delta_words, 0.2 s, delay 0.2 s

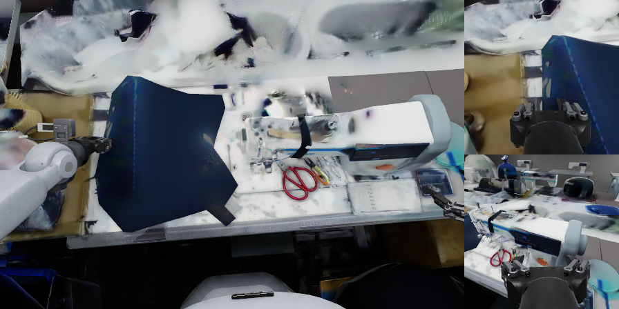R 465 720 227, -36 56 75, 90 -1 44, 90. L -388 944 427, 4 82 57, 100 0 -6, 46. Camera 972, 0 93 37, 100 0 0

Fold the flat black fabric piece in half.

L left 2 down 8 tipaway 0 close 1
